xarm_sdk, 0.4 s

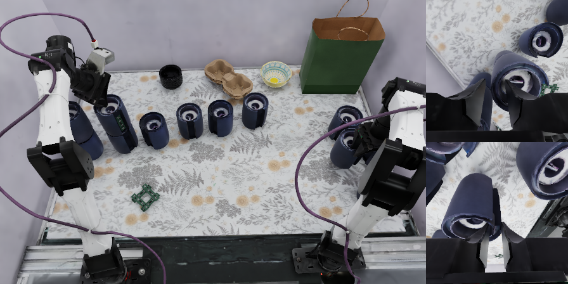R 271 -425 150, -4 -5 -100, -100 -2 4, 18. L 470 340 221, 44 -29 -85, -56 -83 -1, 35. Camera -178 11 952, 54 -1 -84, -6 -100 -3
right.set_servo_cartesian([270.8, -425.3, 149.6, 177.7, -2.9, -88.7])
right.set_gripper_position(167)
left.set_servo_cartesian([470.2, 340.0, 220.9, -179.3, -32.1, -34.7])
left.set_gripper_position(320)

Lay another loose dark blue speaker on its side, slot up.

right.set_servo_cartesian([249.9, -368.8, 183.9, 175.6, -8.9, -68.1])
right.set_gripper_position(0)
left.set_servo_cartesian([470.5, 340.0, 221.0, -179.2, -32.1, -34.7])
left.set_gripper_position(324)
